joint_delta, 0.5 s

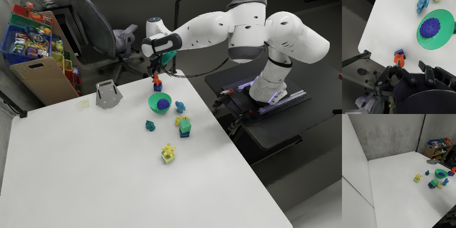R joints 11 61 -59 -100 64 123 -15, 513 -410 168, 3 -2 -100, 84 54 2, 66. Camera 774 399 894, -24 -54 -81, -91 41 0

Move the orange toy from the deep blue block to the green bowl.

R430547504583488459565499
